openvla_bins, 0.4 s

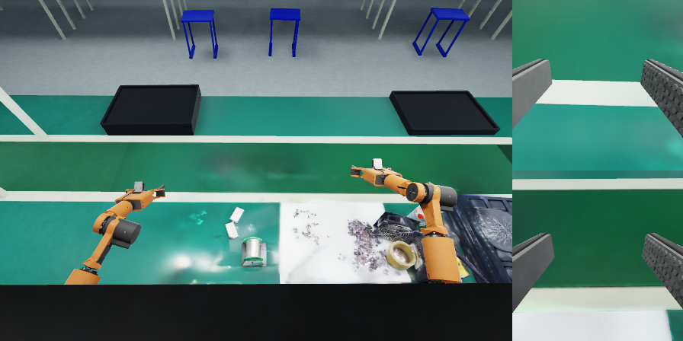R 409 -8 938, 2 -20 98, 100 1 -1, 73. L -397 66 943, 0 -22 98, 100 -1 0, 72. Base. Camera 934, 0 -59 -81

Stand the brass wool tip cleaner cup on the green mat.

128 130 131 128 128 128 255 128 130 130 128 128 128 255 128 128 128
